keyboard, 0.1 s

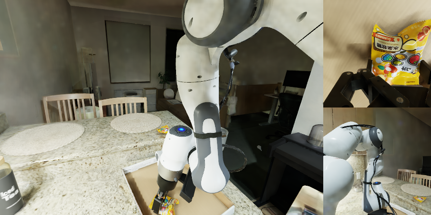R 7 540 431, -17 98 8, -40 0 -91, 81. Camera 555, 1 30 95, 100 -2 0

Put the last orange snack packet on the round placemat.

> a2 r17 w7 e1 x1
